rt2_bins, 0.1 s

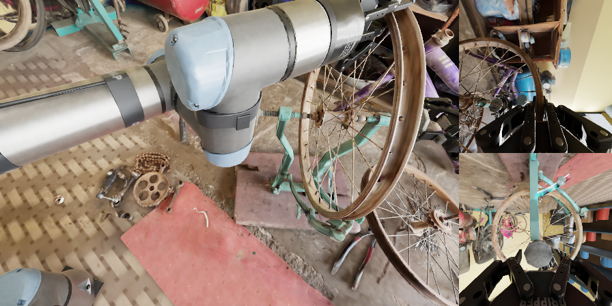R 589 -271 404, -26 97 0, -96 -26 3, 76. L 544 -104 617, 76 -65 -4, 2 -4 100, 17. Camera 152 4 751, 54 19 -82, 33 -94 -1

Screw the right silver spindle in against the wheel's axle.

0 128 128 128 138 94 127 150 128 128 128 128 128 128 254
